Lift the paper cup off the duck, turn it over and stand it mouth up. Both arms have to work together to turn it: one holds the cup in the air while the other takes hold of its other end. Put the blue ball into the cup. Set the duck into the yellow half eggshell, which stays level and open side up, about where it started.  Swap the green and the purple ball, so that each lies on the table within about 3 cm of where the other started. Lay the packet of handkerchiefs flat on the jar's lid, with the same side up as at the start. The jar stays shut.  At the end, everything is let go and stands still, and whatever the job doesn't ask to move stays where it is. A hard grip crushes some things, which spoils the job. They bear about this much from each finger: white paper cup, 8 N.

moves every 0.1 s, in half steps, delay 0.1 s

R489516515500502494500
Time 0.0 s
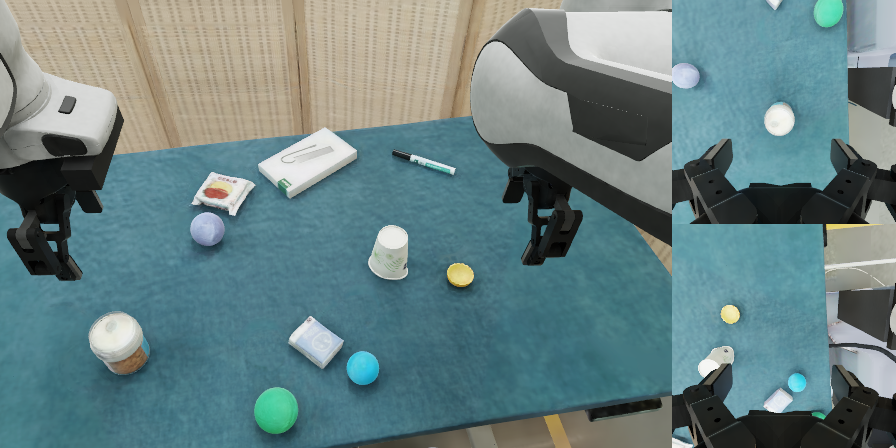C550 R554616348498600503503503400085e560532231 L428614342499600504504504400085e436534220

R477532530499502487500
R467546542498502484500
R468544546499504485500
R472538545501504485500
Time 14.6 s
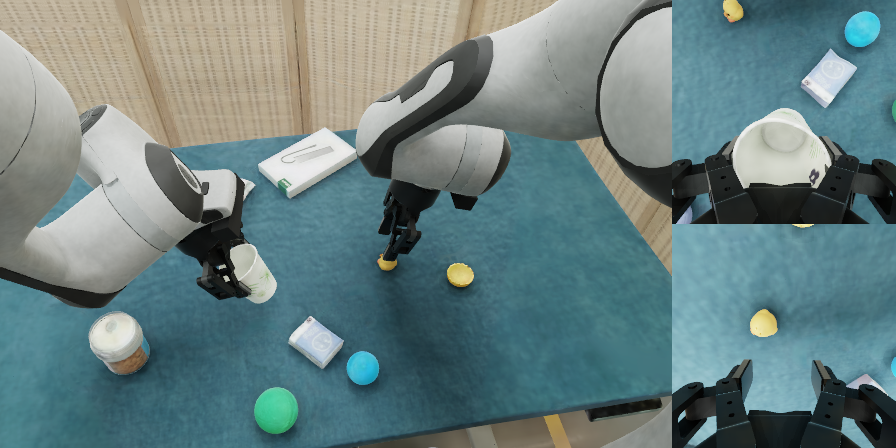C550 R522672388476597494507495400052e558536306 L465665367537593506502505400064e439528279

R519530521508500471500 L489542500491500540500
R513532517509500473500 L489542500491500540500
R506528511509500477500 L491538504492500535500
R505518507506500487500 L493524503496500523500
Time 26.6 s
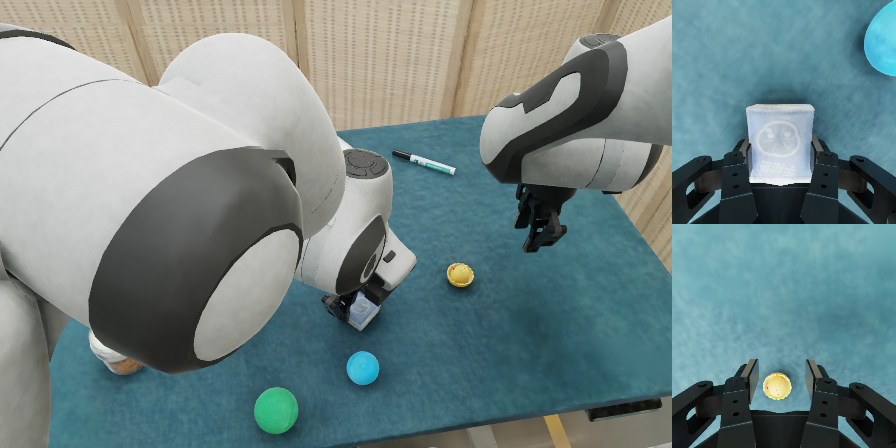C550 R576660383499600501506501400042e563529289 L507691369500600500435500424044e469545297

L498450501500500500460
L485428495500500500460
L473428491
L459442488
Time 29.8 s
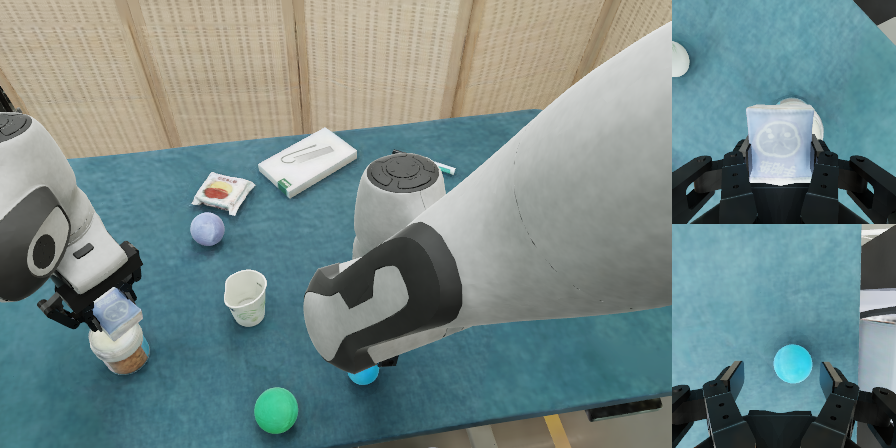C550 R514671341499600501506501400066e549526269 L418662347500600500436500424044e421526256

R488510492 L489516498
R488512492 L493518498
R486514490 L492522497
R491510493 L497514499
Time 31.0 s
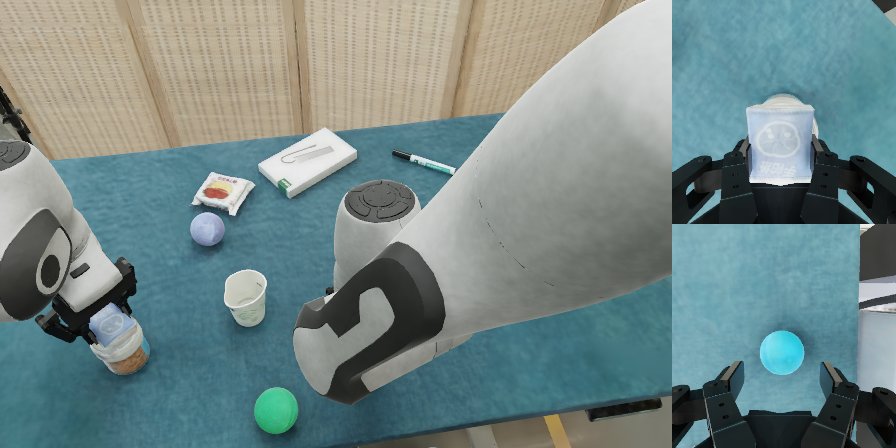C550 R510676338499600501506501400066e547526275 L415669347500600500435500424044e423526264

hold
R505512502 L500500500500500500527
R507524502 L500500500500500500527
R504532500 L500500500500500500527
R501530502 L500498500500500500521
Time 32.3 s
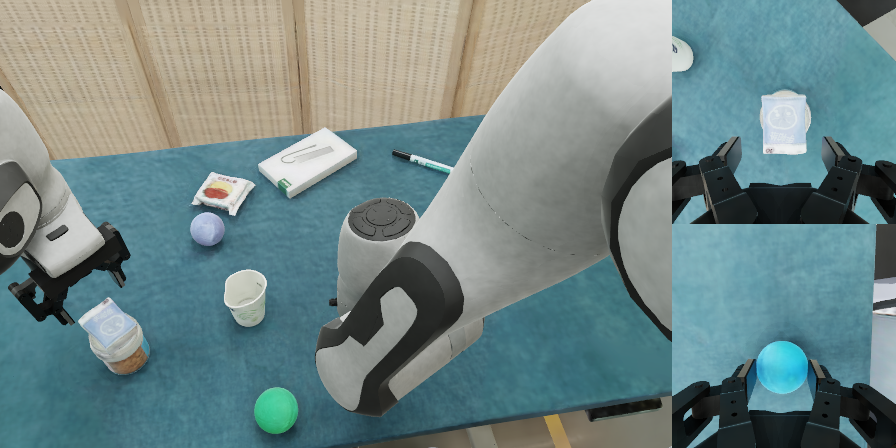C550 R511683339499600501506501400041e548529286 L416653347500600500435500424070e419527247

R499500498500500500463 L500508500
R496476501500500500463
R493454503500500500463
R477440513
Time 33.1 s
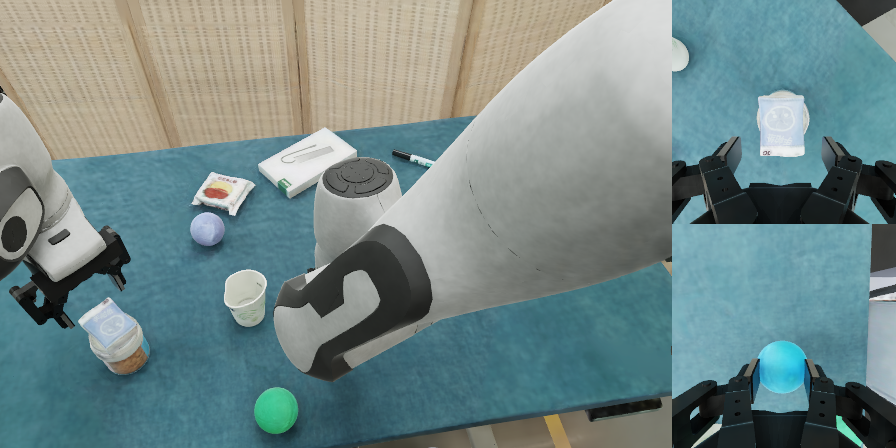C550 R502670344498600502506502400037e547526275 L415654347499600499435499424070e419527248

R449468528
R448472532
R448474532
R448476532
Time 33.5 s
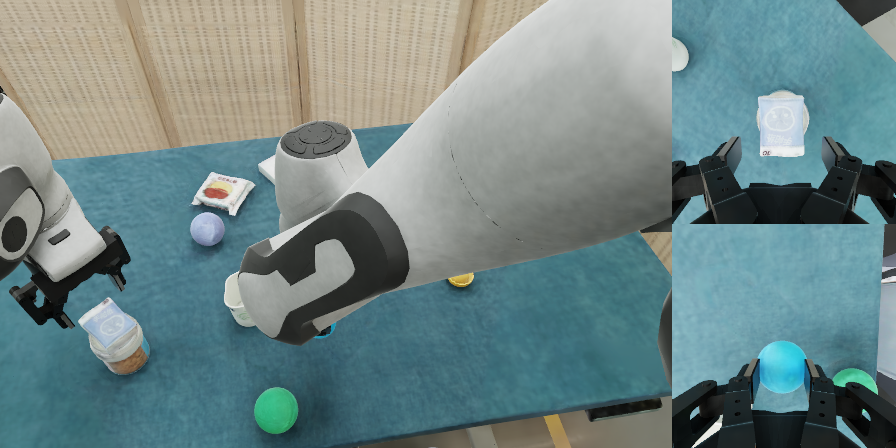C550 R493664349498600502506502400037e546527277 L415654347499600499435499424070e419527248

R447476531
R448478532
R446480533
R450484532
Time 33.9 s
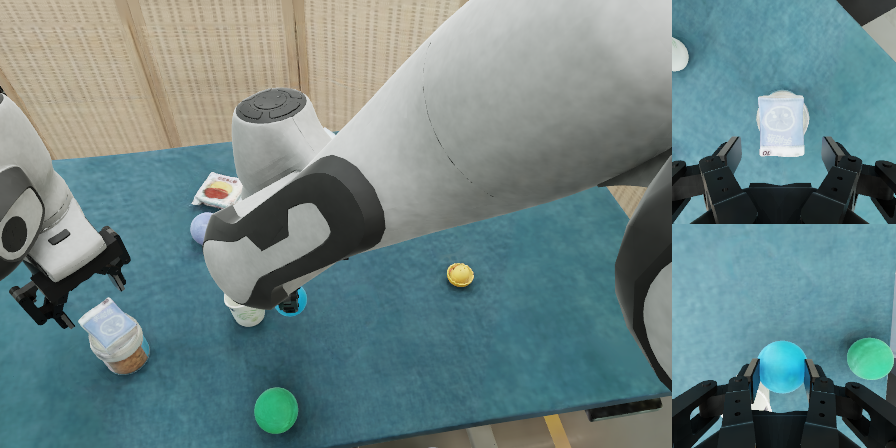C550 R482659355498600502506502400037e545528283 L415654347499600499435499424070e419527248

R452486531
R457488527
R459490526
R464496524
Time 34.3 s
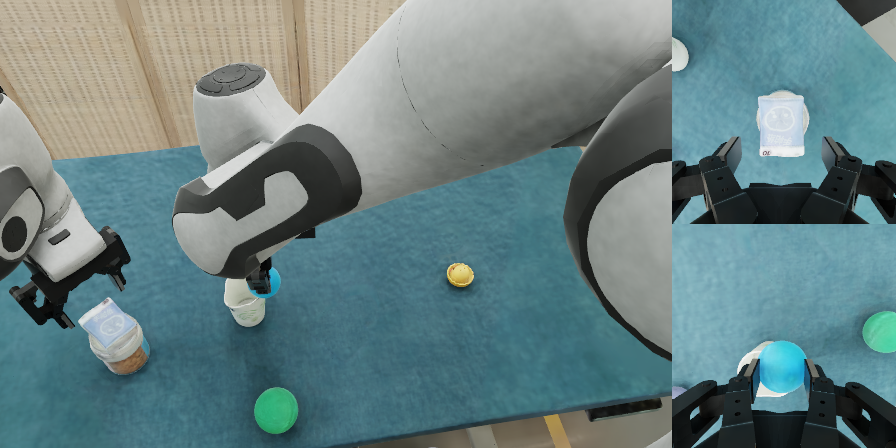C550 R472656361498600501506501400037e543531291 L415654347499600499435499424070e419527248

R470500522
R482500515
R485502512
R485502512
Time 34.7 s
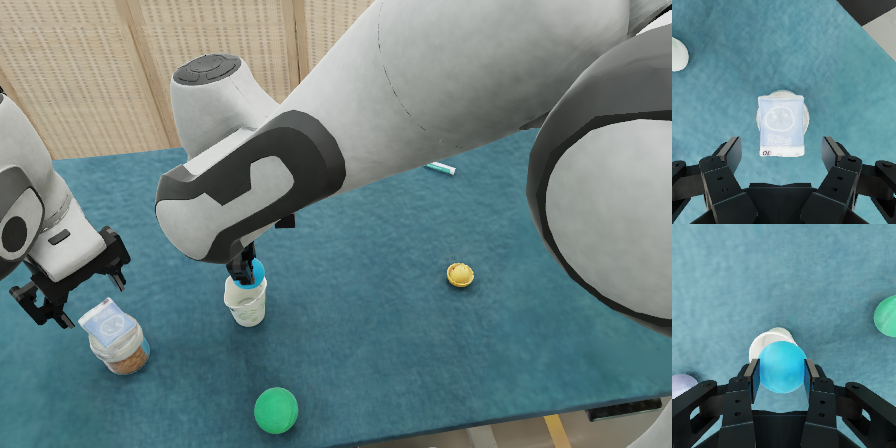C550 R467656364498600501506501400037e542533296 L415654347499600499435499424070e419527248

R483506513
R489504511
R495506508
R496510506
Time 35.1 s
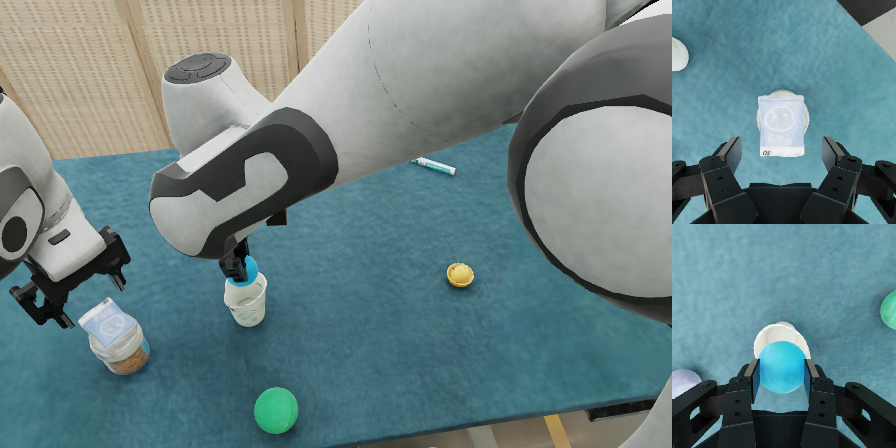C550 R464657366498600501506501400037e541535299 L415654347499600499435499424070e419527248

R494514507
R493512509
R497504508
R500500504
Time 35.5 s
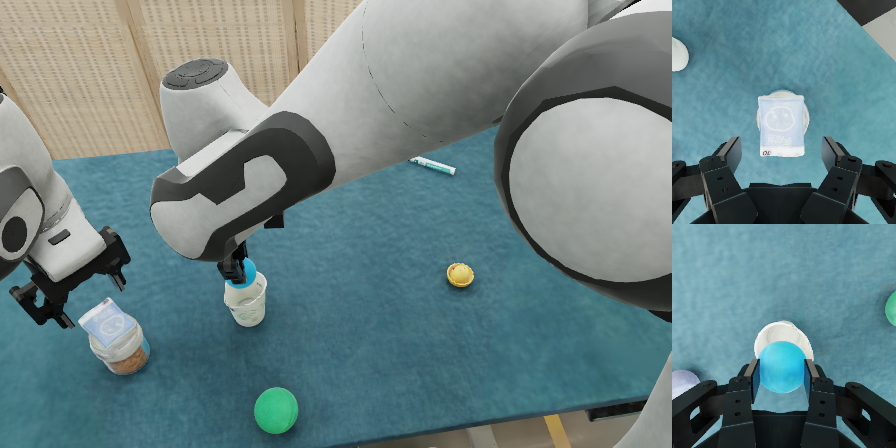C550 R463659366499600501506501400037e540536301 L415654347499600499435499424070e419527248

hold
hold
R501518502
R500536500
R497546499
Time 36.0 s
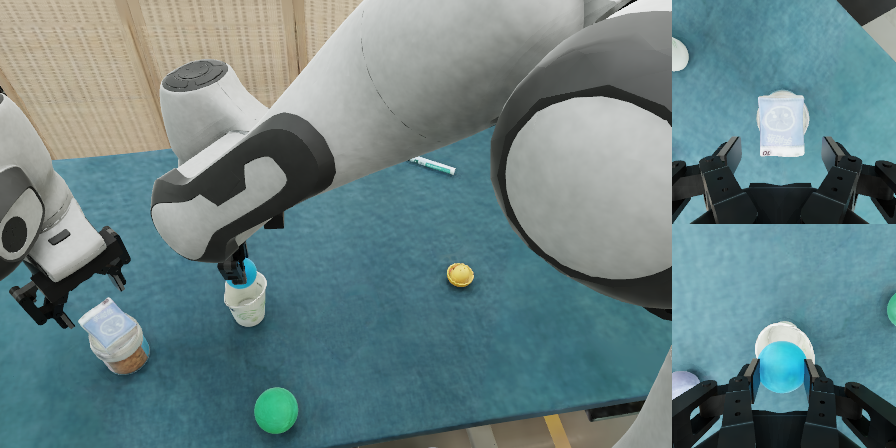C550 R463662366499600501506501400037e540537302 L415654347499600499435499424070e419527248

R499542503
R500530504
R499530503501500497490
R498518501
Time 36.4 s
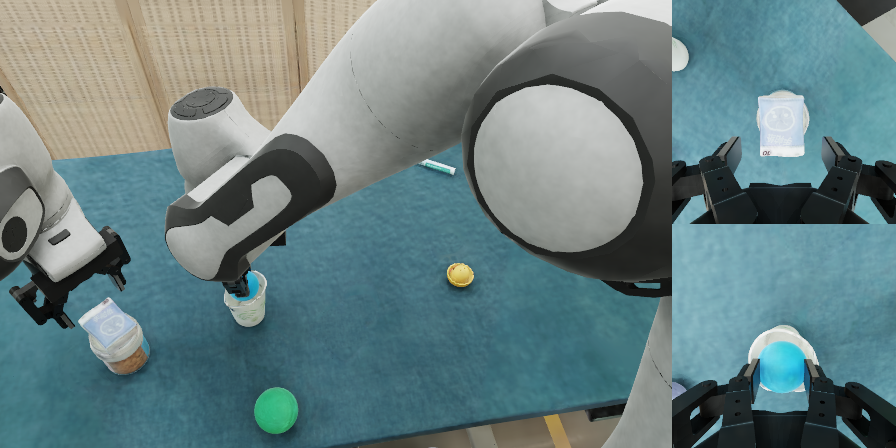C550 R463669366499600501506501400037e538539306 L415654347499600499435499424070e419527248

R497506503
R500496506
hold
R503500501500500500514
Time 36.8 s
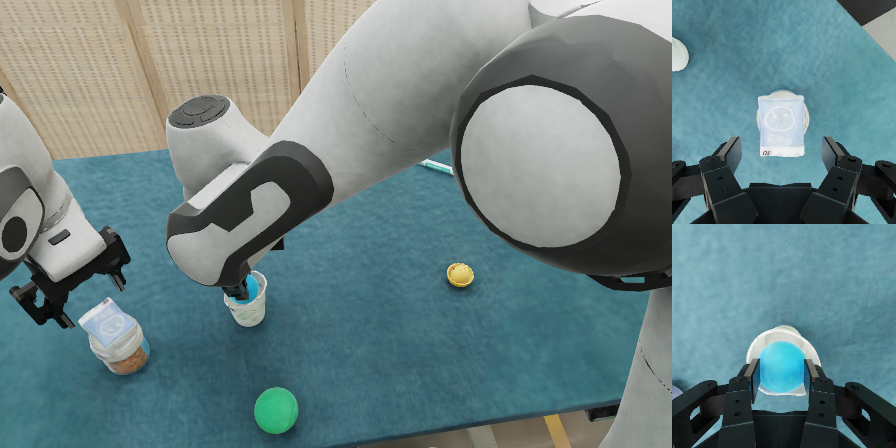C550 R463670366500600501506501400037e538540307 L415654347499600499435499424070e419527248

R500498500500500500514
R500498500500500500514
R500498500500500500509
R502476499
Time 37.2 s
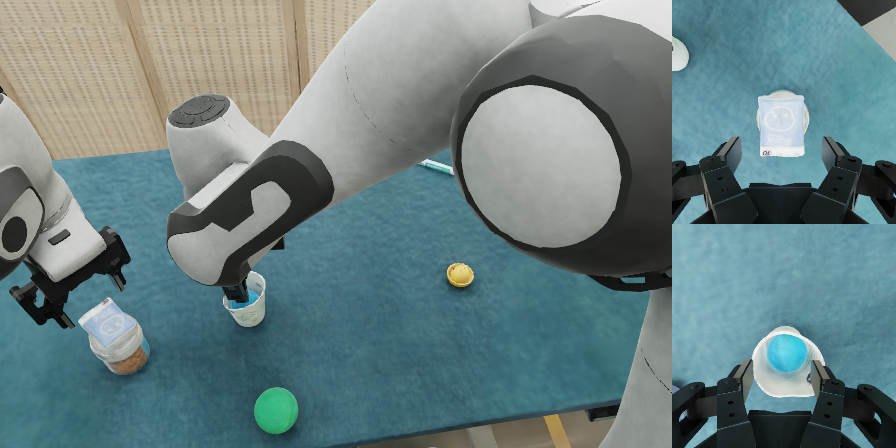C550 R463670366500600501506501400051e538539306 L415654347499600499435499424070e419527248

R501452497500496500500
R508446476503488501500 L509506524498500501515
R516460453503482501500 L518512547497500503515
R523486436503480501500 L527516567497500503512
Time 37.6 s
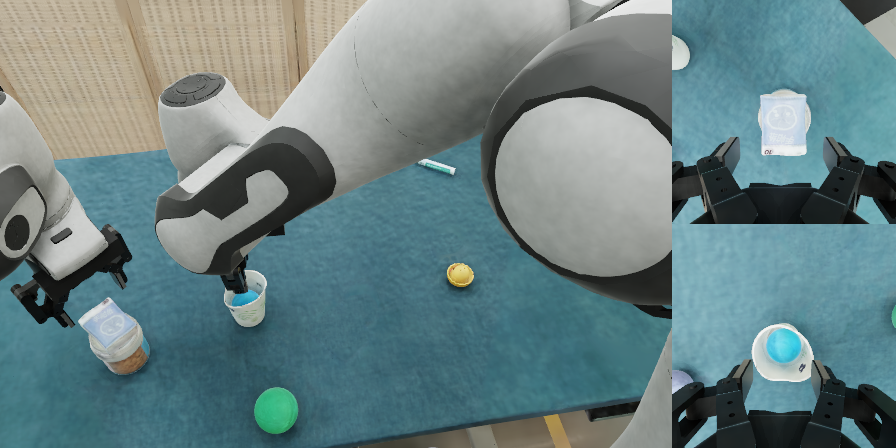C550 R464662364500600503512503401051e540536300 L416655349499600499435499424077e420526251

R522492440503478503500 L528514568496500501500
R520498439503478503534 L525510565496500500500
R522502438503480503534 L525510565
R520506439503480503531 L529510564496500501500
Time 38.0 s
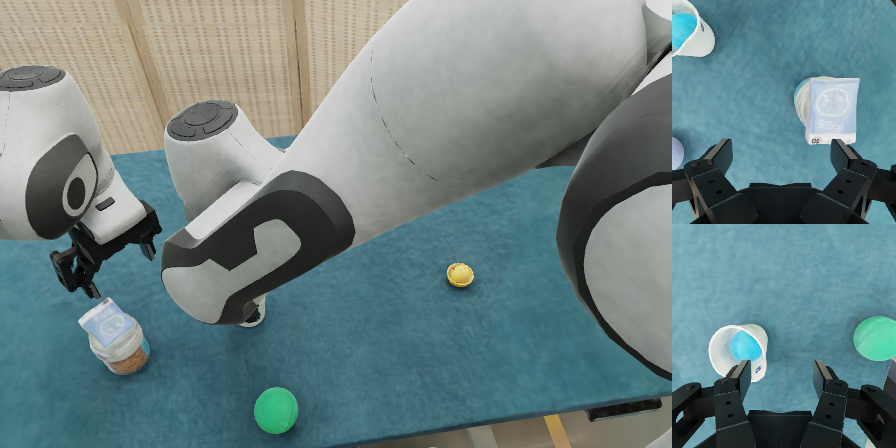C550 R469661351499600505528505404058e542530288 L421658363497600497435496424085e427526269

R520508441503480503523 L527510565496500501500
R520512441503480503515 L525508565494500502500
R520512441503480503506 L527510567
R517514444503482503500 L529510564496500501500
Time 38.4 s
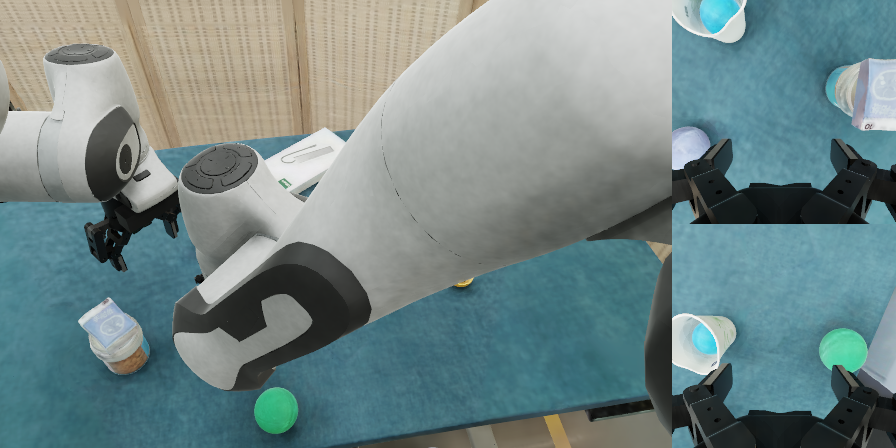C550 R473663339497600507543507410085e543527277 L427661376495600495436492424085e436529283

R515514449503482503500 L526510563496500500500
R513516456503484503500 L524510564494500500500
R512518459501486504500 L526510567
R510518464501486502500 L524512564496500501500
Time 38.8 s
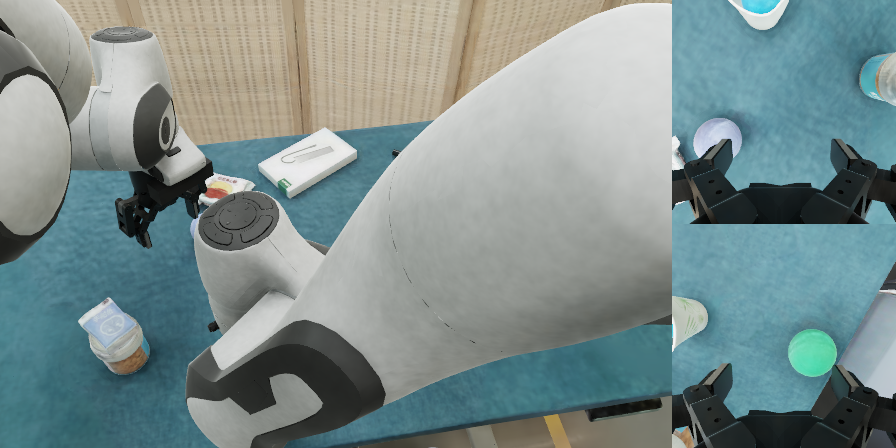C550 R477666329494600508554510416085e544526270 L432664389494599492436490424085e443535295

R508520469503486501500 L525512559496500501500
R506520476503488501500 L522512552
R507522478503490501500 L521512550496500501500
R503524486501492502500 L516514541
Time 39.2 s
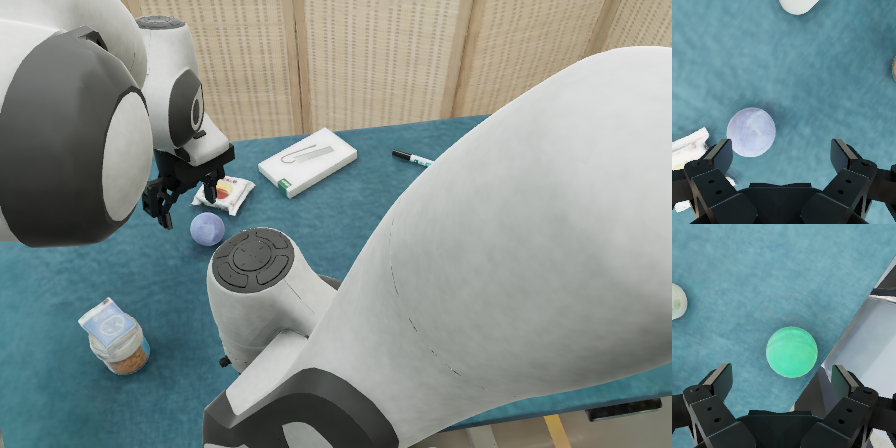C550 R479670322493599509562511422085e544526269 L436667400492599490436487424085e448542305

R497524493501492502500 L514514537
R497516499 L510508522
R498506501 L508506514497500499500
L508506514
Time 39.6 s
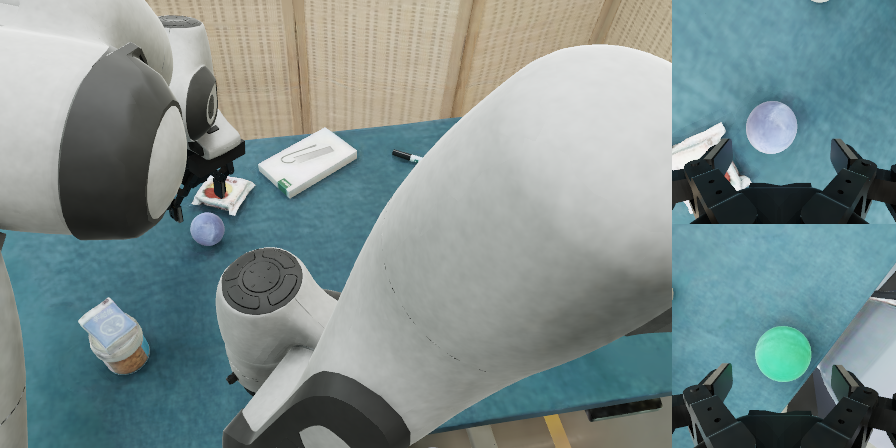C550 R479674321492599508565511425085e542527273 L438670406491599489436486425085e450547310

L509510518
L507508512
L505504507498500501500
L502506506
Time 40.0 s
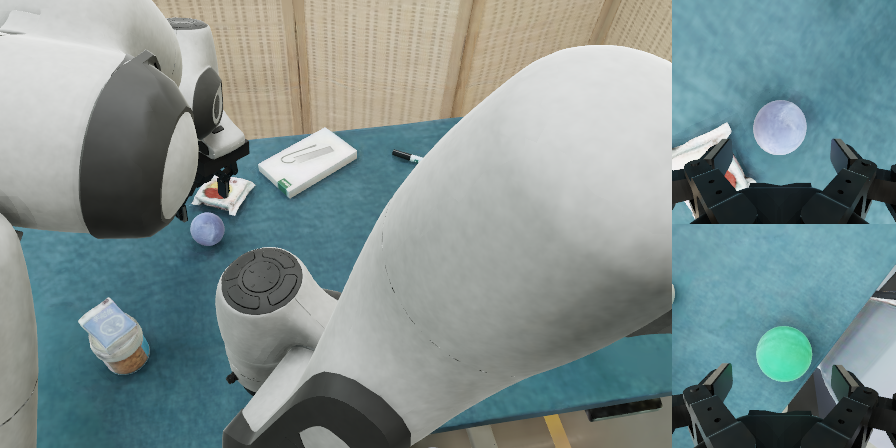C550 R479674321492599509565512425085e542527273 L439672408491599488436485425085e450549313

L502512506
L502512506
L504502505
L504496505
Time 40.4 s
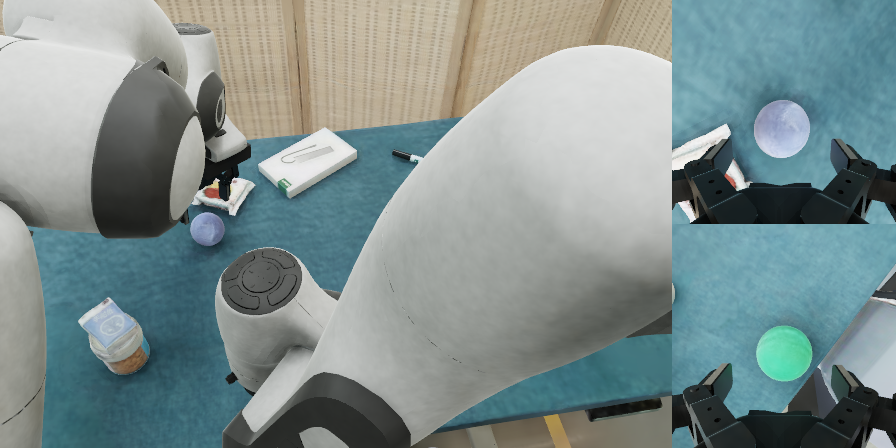C550 R479674321492599509565512425085e542527273 L439675409490599487436484425085e451551314

L503496503
L503496501
L503498501
L503496501
L503496501
hold
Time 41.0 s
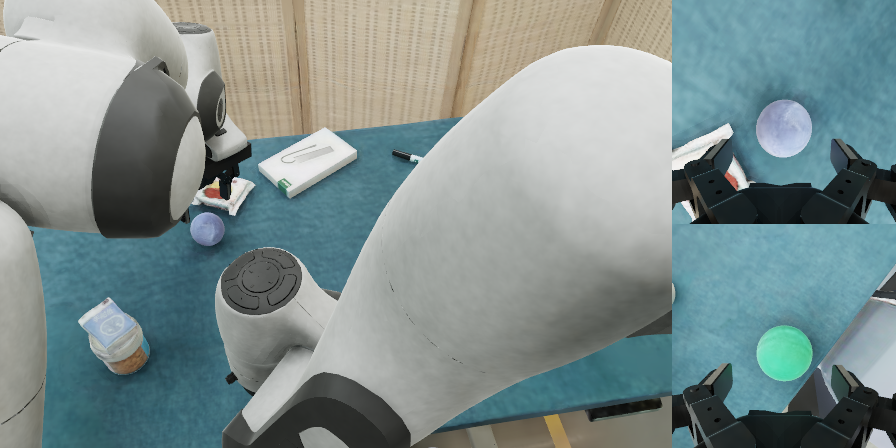C550 R479674321492599509565512425085e542527273 L440675410491599487436484425085e451551314

hold
hold
R500518500 L497516497
R501534502 L495532491
R501546504 L493544492
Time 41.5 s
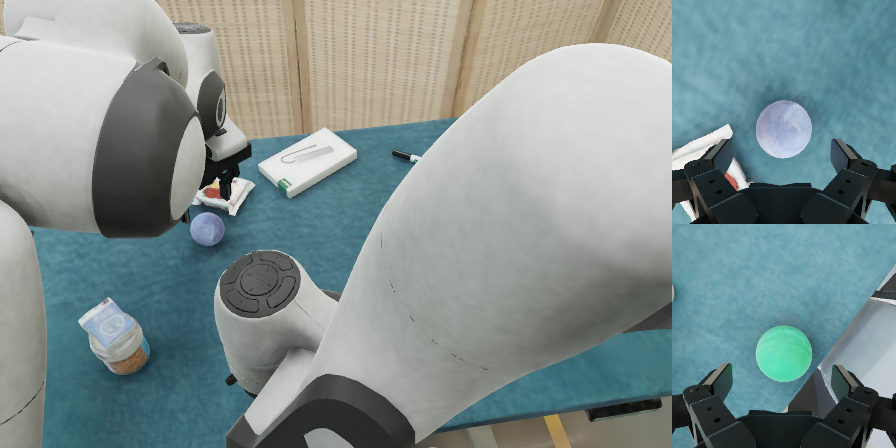C550 R479675321493599509565512425085e542527275 L439676409491599487436484425085e451551315

R499540509501500502500 L496542495
R497532508 L497532499
R494530502 L497530499
R497528503 L497530499
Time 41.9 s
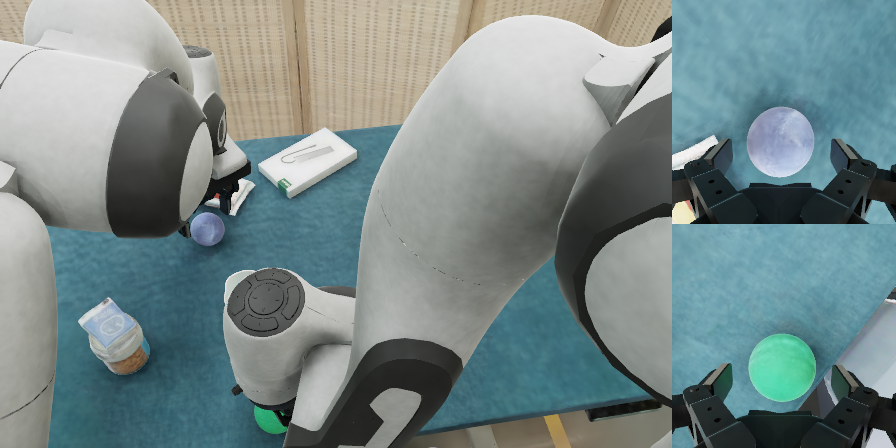C550 R479683321492599509565512425085e540531289 L438684408491599487436484425085e451554317

R498526505 L499528498
R499516503501498502460 L500516500500500500460
R500506500501498502460 L500504500500500500460
R501500502500500500460 L499498503500500500460
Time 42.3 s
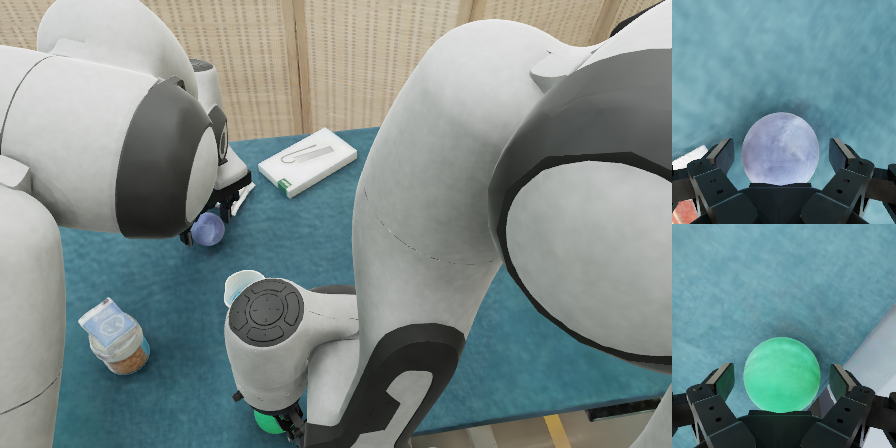C550 R478687322491599509565513425073e538533294 L438688407491599487436484425073e451556319

R503502501500500500460 L501500502500500500460
R502502499500500500460 L500500500500500500460
R502502499500500500460 L500500500500500500460
R500472504498500501460 L500502500500500500460
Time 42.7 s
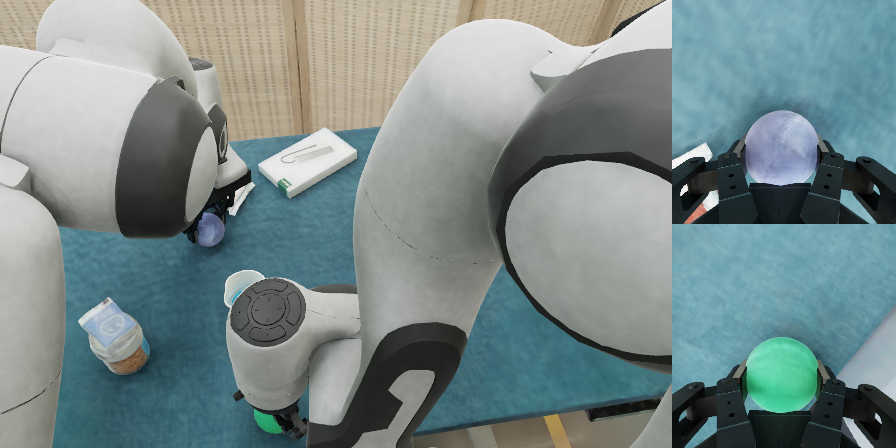C550 R478687322491599510565513425051e538533293 L438688407491599487436484425050e451556319

R497442510497500499460 L500502500500500500460
R501430513501500497460 L500500500500500500460
R493438515
R483446523
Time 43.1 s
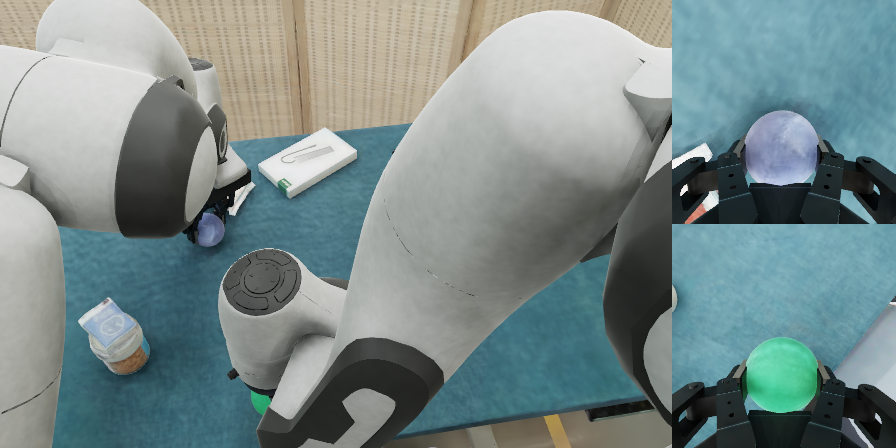C550 R478677324492599510565513425051e542529282 L438688407491599487436484425051e451556319

R483446541
R480454548 L492478495
R474462550 L486454490501500497490
R474468557 L479438484
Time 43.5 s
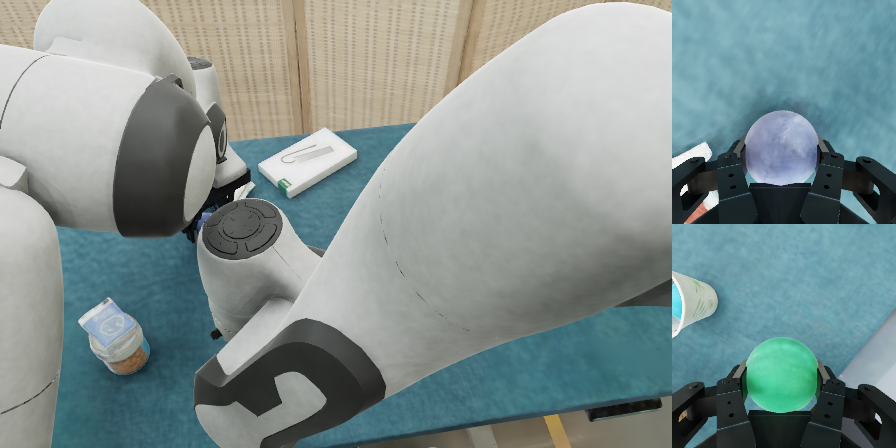C550 R474666332492599510565513425051e543527274 L438686407491599487436484425051e451555318

R474474561 L469444475503500497490
R471478560 L460460468
R470480561 L457466465504502499490
R471482564 L453462466504502499490
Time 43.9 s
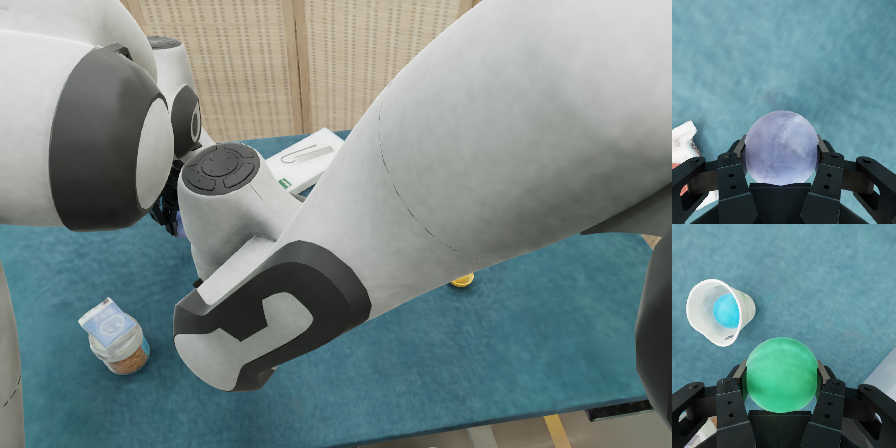C550 R467660346491599509565513425051e543529282 L429675401493599489436487425051e446546310

R471486564 L455464466506500498490
R470492563 L451470461
R469494565 L451474461506500498490
R469496565 L452472463
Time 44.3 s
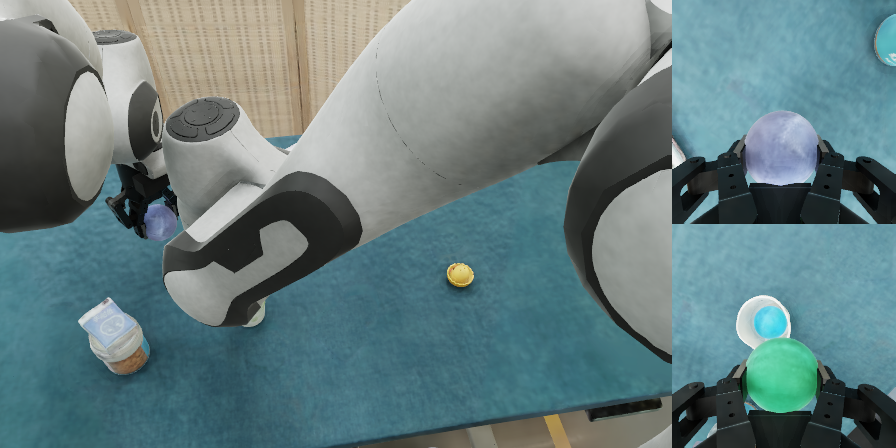C550 R462658357491599509565513425051e542531292 L421669395494599492436490424051e441540303

R467498566 L452472463505500496490
R469504565 L452474463
R467504566 L452474463504500499490
R469506565 L455476466504500499490
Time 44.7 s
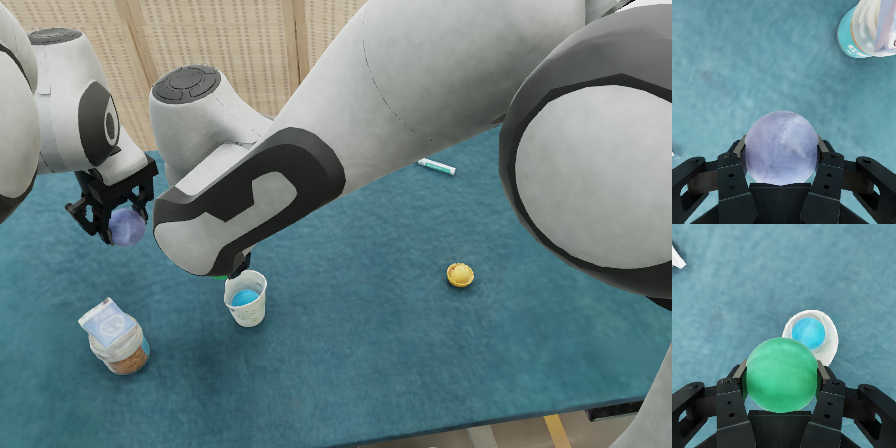C550 R456658371491599509565513425051e541537303 L411664388496600494436493424051e436535295

R469508565 L460476468506502498490
R469514565 L461478470
R469518565 L463480471504500499490
R469520565 L469482475
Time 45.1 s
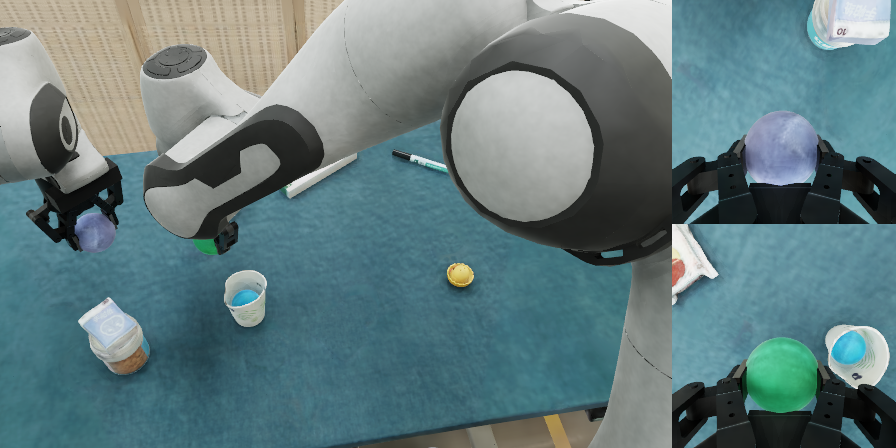C550 R449661385491599509565512425051e536546315 L401659381497600497435496424051e432531288

R471522564 L472482476
R472528562 L475484479501500497490
R473534559 L478484481
R475538552 L478484483
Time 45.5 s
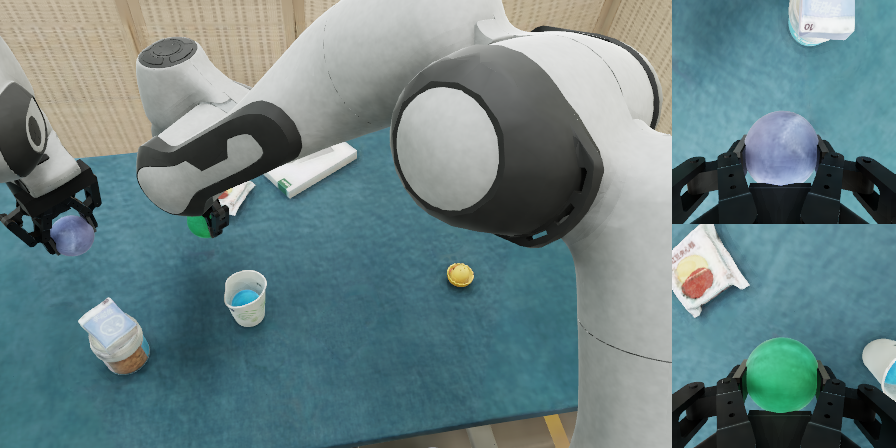C550 R444667397492599509565512425051e531557323 L395655377499600498435498424051e429529283

R476538550 L481486484502500499490
R483540539 L492490490
R486542531 L497496493
R491540521
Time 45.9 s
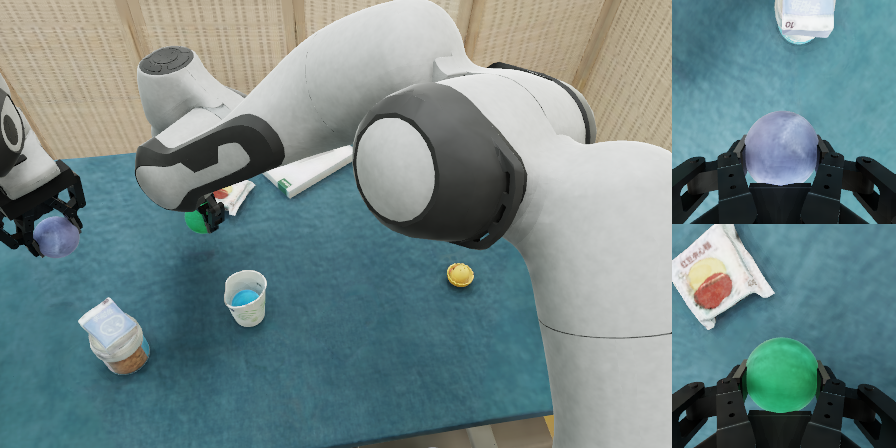C550 R440675404492599509565512425051e527566328 L393653375499600499435498424051e428528280

R491534516
R495522510
R498518507
R498516507
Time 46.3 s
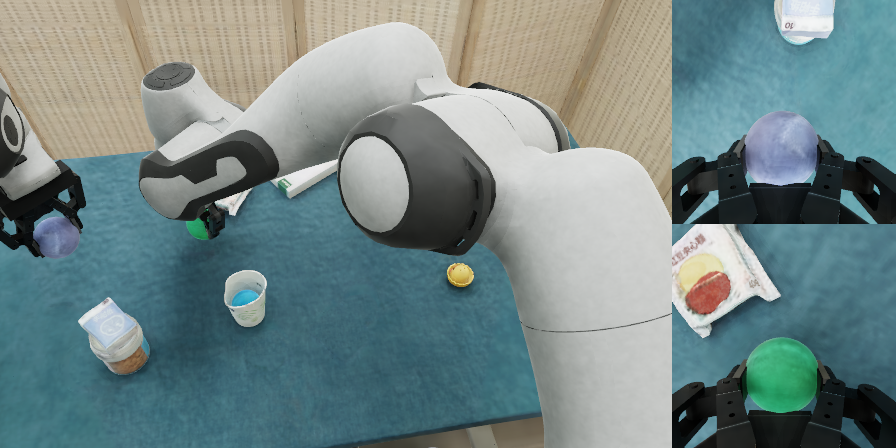C550 R439681406492599509565512425051e525572330 L393653375499600499435498424051e428528280

R498520507
R498516505
R500512504
R499510503
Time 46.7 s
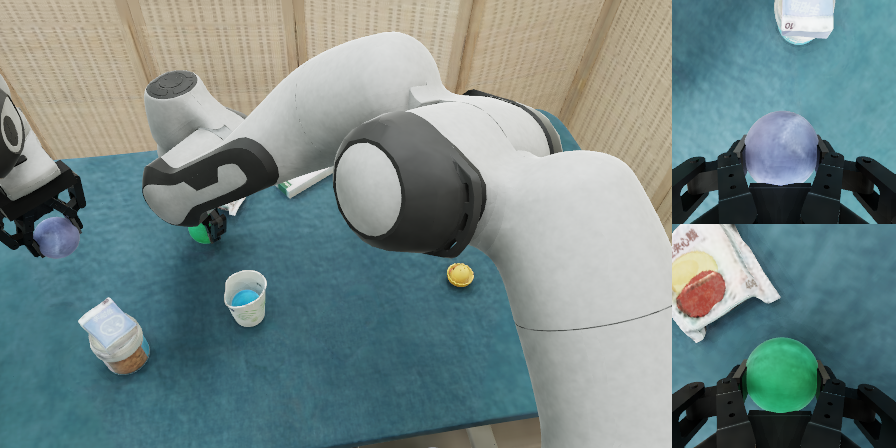C550 R439685407492599509565512425051e524574331 L393653375499600499435499424051e428528280

R499514503
R500516504
R500508504
R500504504
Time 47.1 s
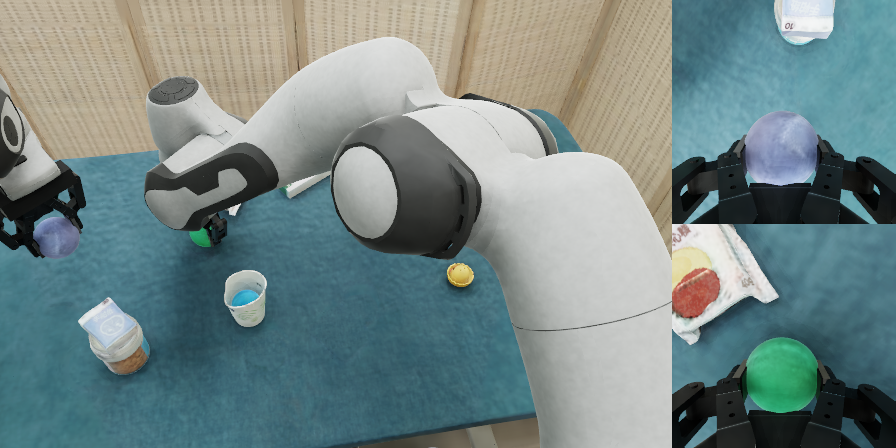C550 R439687407492599509565512425051e524575331 L393653375499600499435498424051e428528280

R499502503
R499502503
R499502503
R500502504
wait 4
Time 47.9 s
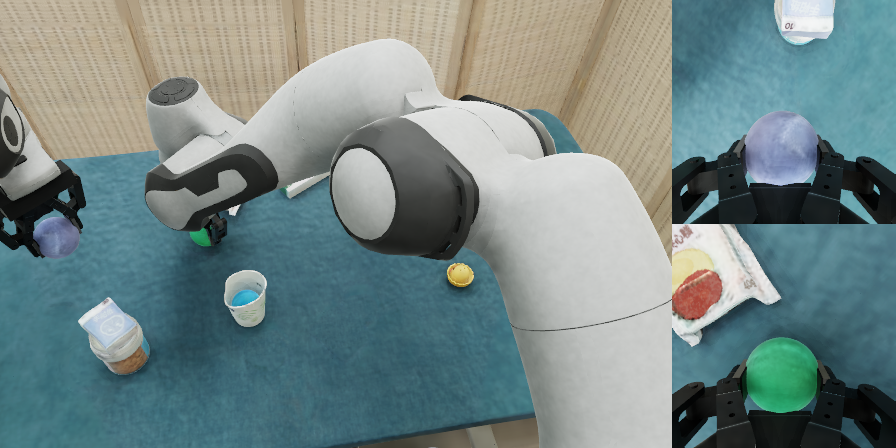C550 R439687407492599509565512425051e524575331 L393653375499600499435498424051e428528280

hold
R500500500500500500534
R500500500500500500534
R500500500500500500534
R500498500500500500527
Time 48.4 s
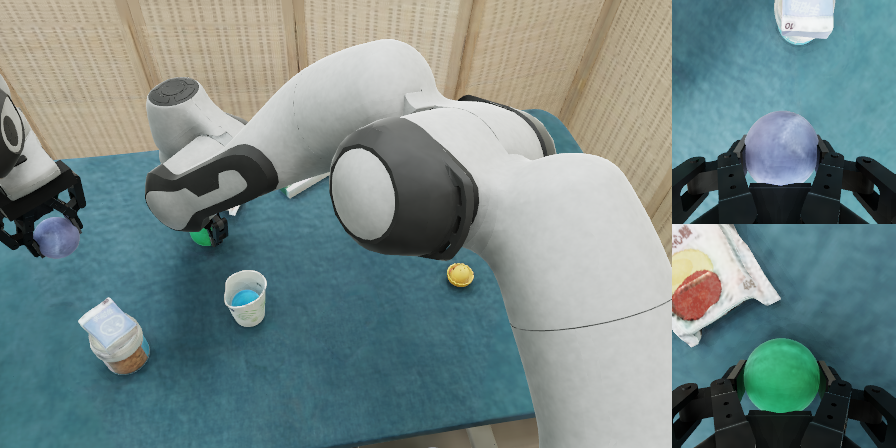C550 R439687407492599509565512425062e524575331 L393653375499600499435498424051e428528280

R501470497500500500519 L521500488
R504446494498500501511 L544500475
R520430486 L561500464
R535438480495500498500 L559502465
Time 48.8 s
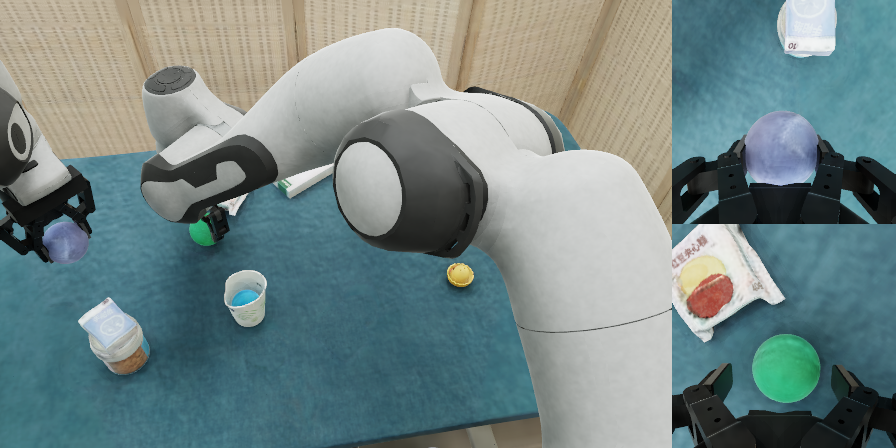C550 R439680407492599510565513425085e525571330 L399653371499600499435498424051e428527276

R552456478494500496500 L557502464
R555464477492498497500 L559502465
R560470477495498498500 L559502465
R564472476496500500500 L557502465
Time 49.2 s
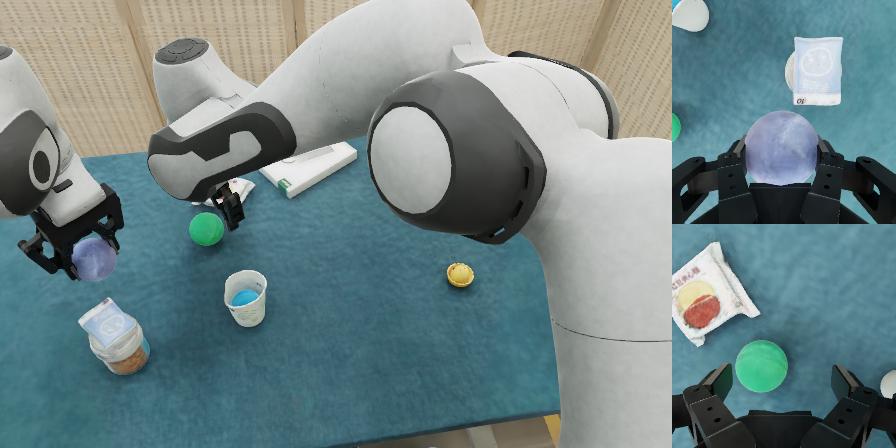C550 R451670404495600506565508425085e532560326 L413654363499600499435498424051e427526266

R561478475496500500500 L558504467
R557478476495498498500 L560502467
R554482479 L559504465
R548482480496500500500 L557504465
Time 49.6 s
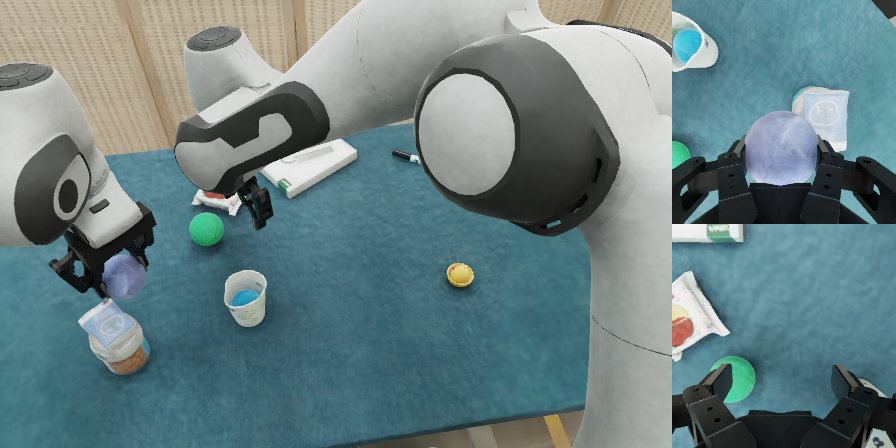C550 R462666401497600504565505425085e538553322 L424654357499600499435498424051e426525259

R543484479496500500500 L557506465
R540486483 L558508467
R535486485496500500500 L559508465
R533486485 L557508465
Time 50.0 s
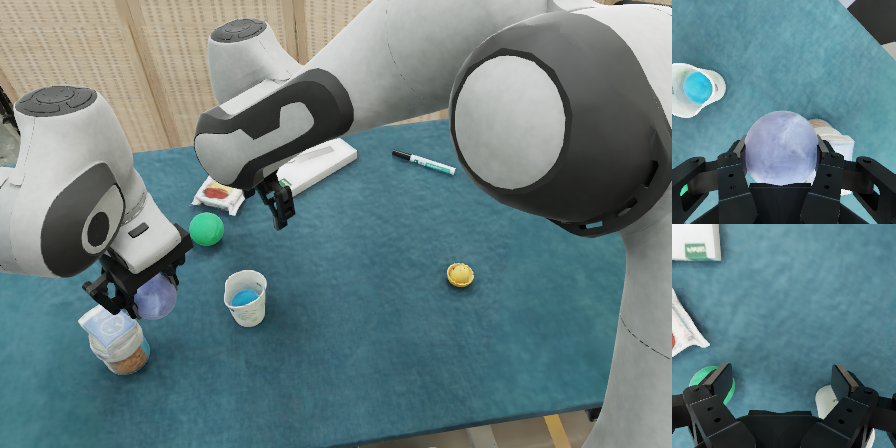C550 R471663398498600502565503424085e542547318 L436656349499600499435498424051e426525254

R529486487497500499500 L557510465
R527488486 L559512465
R513492489 L559514465
R504496494 L557514465
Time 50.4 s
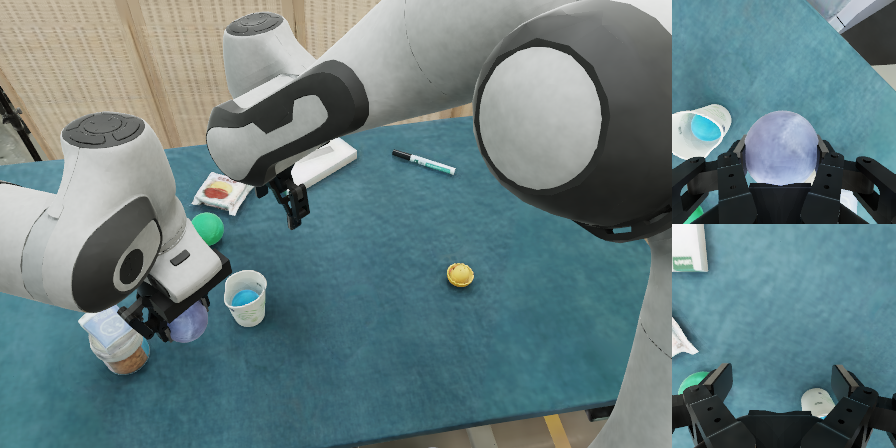C550 R476661396499600501565502424085e544544315 L450659341499600499435498424051e427525250

R500500496 L556516466
R500500496 L557518465
L557522465
L556526466
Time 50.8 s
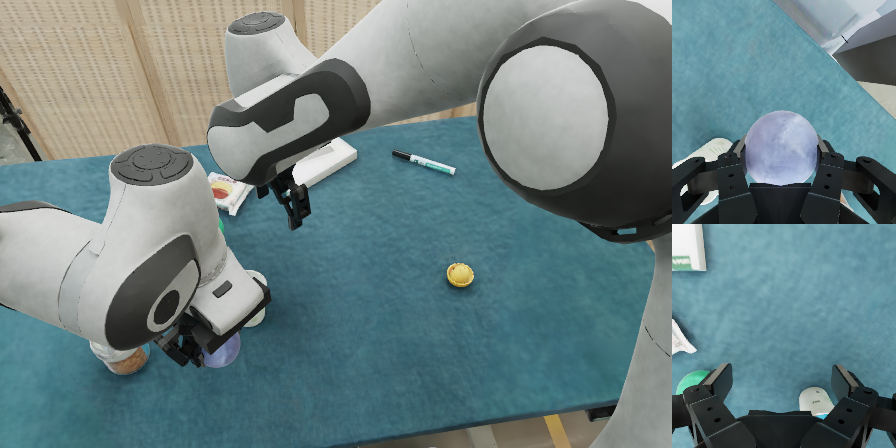C550 R476661396498600501565502424085e544544315 L460662334499600499435498424051e428525250

L554532467
L552536468
L547540471
L540542476
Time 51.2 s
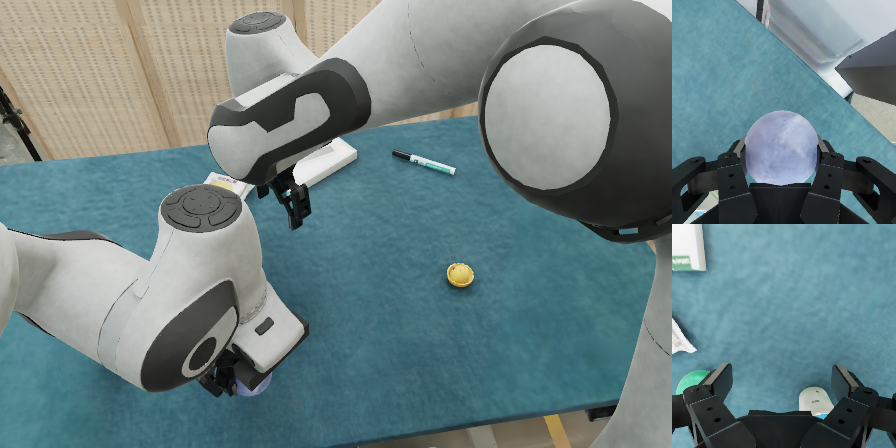C550 R476661396498600501565502424085e545544315 L471668327499600499435498424051e431525254

L532544482
L527544486
L520544490
L513540495
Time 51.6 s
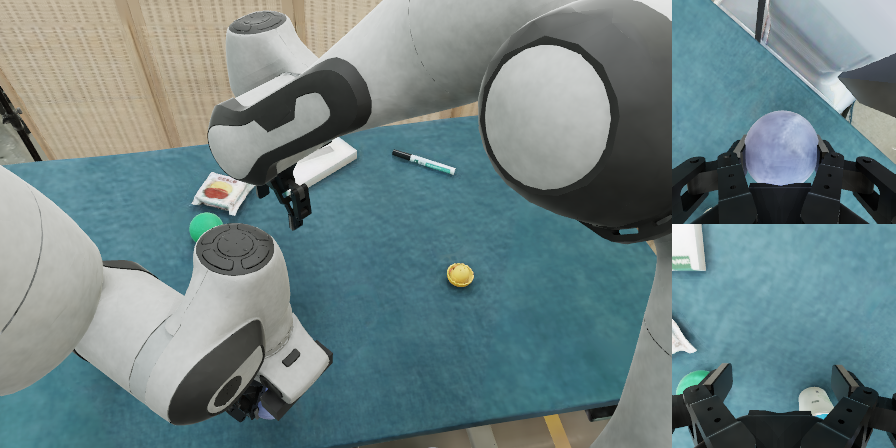C550 R476661396498600501565502424085e545544315 L476677323499600499435498424051e438525262

L508524499
L505518502
L504518500
L503524501
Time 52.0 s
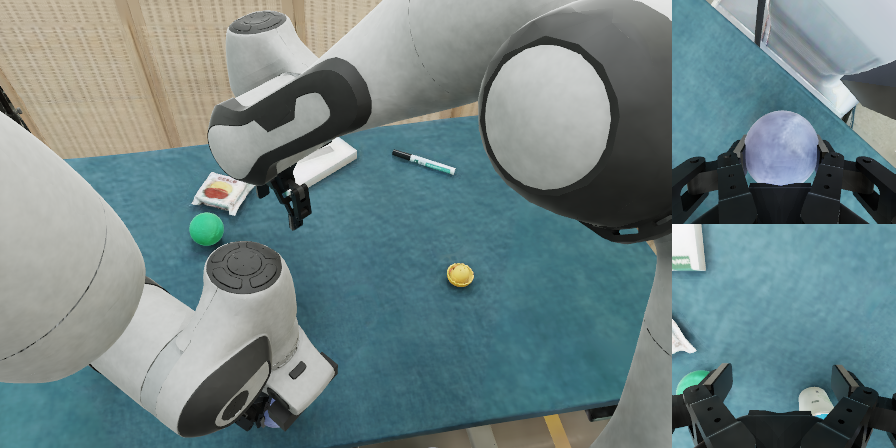C550 R476661396498600501565502424085e545544315 L478682322499600499435499424051e442526269

L503518501
L503512503
L503512503
L501518504
